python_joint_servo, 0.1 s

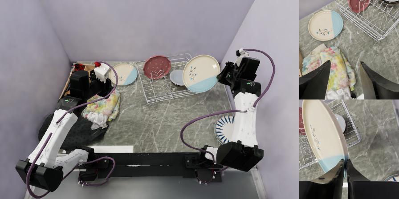R joints -17 73 81 -42 -14 8, 351 -360 322, 85 1 -53, -14 -96 -25, 8. L joints -15 59 62 -28 14 11, 310 192 296, 79 -46 -41, -53 -85 -7, 53. Camera -174 3 955, 52 -2 -85, -1 -100 2
right.servo_j([-0.296, 1.273, 1.418, -0.740, -0.253, 0.139])
right.gripper.move(0.008)
left.servo_j([-0.257, 1.037, 1.075, -0.482, 0.253, 0.193])
left.gripper.move(0.053)

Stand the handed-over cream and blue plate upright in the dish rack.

right.servo_j([-0.251, 1.199, 1.376, -0.764, -0.324, -0.014])
right.gripper.move(0.000)
left.servo_j([-0.384, 1.085, 1.142, -0.505, 0.219, 0.254])
left.gripper.move(0.049)
